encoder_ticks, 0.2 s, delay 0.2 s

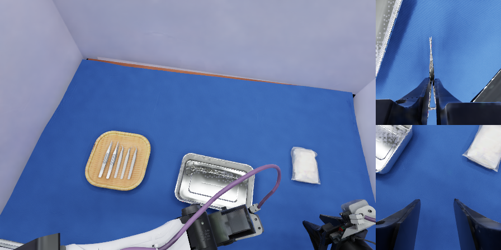R joints -30 48 33 -35 -46 -39, 237 -316 142, 74 40 -54, 47 -88 0, 44. L joints -65 110 81 -42 0 0, 168 -59 65, 12 -29 -95, -91 -42 1, 7. Camera 143 -1 749, 45 7 -89, 17 -99 0
1709,2590,2429,1653,1526,1601,44,1307,3303,2970,1574,2051,2051,7

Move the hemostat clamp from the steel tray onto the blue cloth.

1709,2590,2429,1653,1526,1601,43,1296,3298,2893,1706,2025,2006,0
